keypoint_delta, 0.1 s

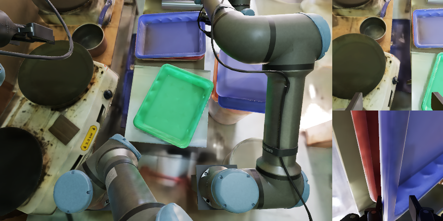R 167 840 770, -44 68 59, -83 -55 1, 38. L -341 416 327, 2 90 44, 100 -2 -1, 88. Camera 945, -2 95 31, 100 2 0

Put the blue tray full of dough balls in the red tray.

R515495500504501501497496501
